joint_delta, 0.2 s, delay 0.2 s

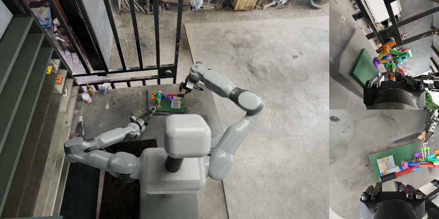R joints 66 58 -101 84 20 28 -60, 575 -110 186, 19 18 -97, 31 92 23, 36. L joints 0 -22 64 -121 -138 -24 1, 509 77 128, 81 -56 -19, -3 -36 93, 24. Camera -184 39 1283, 49 -1 -87, -2 -100 0

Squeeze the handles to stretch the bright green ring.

R495495515497499499489502 L500500500500500500500476
